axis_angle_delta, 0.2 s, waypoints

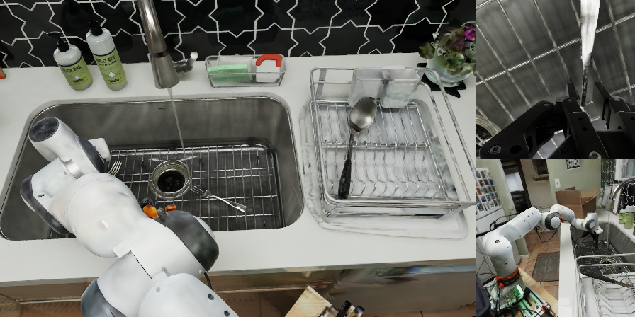R 790 -117 -200, 6 -9 -99, 94 34 3, 24. Camera 129 -10 764, 36 -40 -84, -75 -66 -1

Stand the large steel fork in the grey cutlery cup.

position: 0.1 -0.1 0.0; rotation: 0.06 -0.07 -1.00 0.4; gripper: 0.0
